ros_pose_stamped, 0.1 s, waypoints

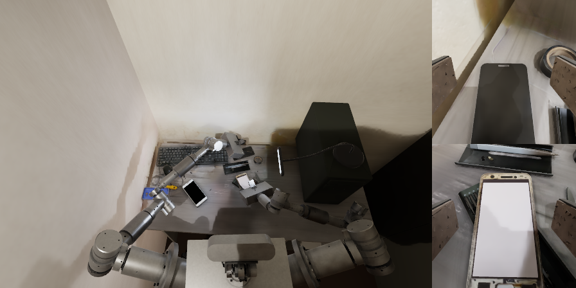R 397 -106 56, 68 27 -68, 35 -94 -1, 77. L 631 -123 62, 23 -75 -62, -95 -30 0, 78. Camera -84 43 1230, 54 1 -84, -2 -100 -3
right_pose: {position: {x: 0.3975, y: -0.1063, z: 0.0561}, orientation: {x: -0.903, y: -0.161, z: -0.392, w: 0.078}}
right_gripper: {position: 0.0773}
left_pose: {position: {x: 0.6313, y: -0.1234, z: 0.0621}, orientation: {x: 0.726, y: -0.534, z: 0.349, w: 0.257}}
left_gripper: {position: 0.0779}

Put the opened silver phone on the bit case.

right_pose: {position: {x: 0.3969, y: -0.1058, z: 0.0674}, orientation: {x: -0.904, y: -0.158, z: -0.390, w: 0.078}}
right_gripper: {position: 0.0780}
left_pose: {position: {x: 0.6312, y: -0.1230, z: 0.0615}, orientation: {x: 0.722, y: -0.539, z: 0.350, w: 0.256}}
